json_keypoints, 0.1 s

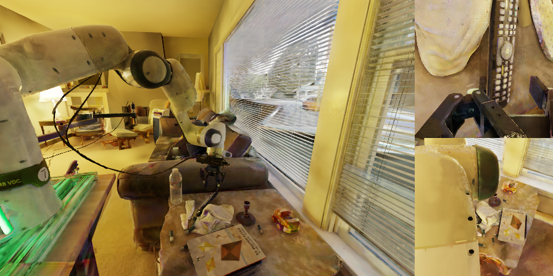R 578 277 88, -13 -16 -98, -79 61 0, 56. Camera 346 -469 579, 26 93 -27, 96 -26 2
{"arm": {"points": [594.1, 297.0, 205.7, 608.7, 254.3, 88.1, 548.2, 300.4, 88.5]}}

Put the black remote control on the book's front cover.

{"arm": {"points": [589.0, 291.8, 173.6, 603.7, 249.0, 56.1, 543.4, 295.1, 56.3]}}
